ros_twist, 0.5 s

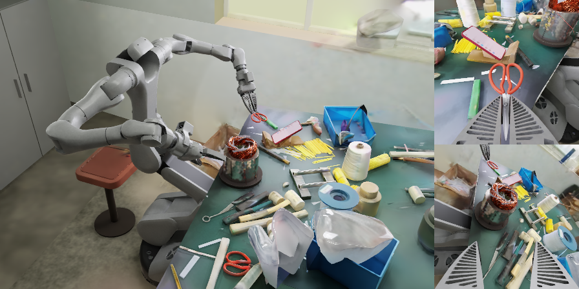R 418 -237 252, 40 61 -68, 89 -7 46, 110. L 386 488 86, 47 -52 -71, -74 -68 0, 14. Camera 899 -1457 1226, -29 77 -56, 94 35 0

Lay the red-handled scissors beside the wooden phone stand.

right_twist: {linear: {x: 0.000, y: 0.000, z: 0.000}, angular: {x: 0.00, y: 0.00, z: 0.00}}
right_gripper: {position: 0.112}
left_twist: {linear: {x: 0.018, y: -0.013, z: -0.046}, angular: {x: 0.00, y: 0.00, z: 0.00}}
left_gripper: {position: 0.000}
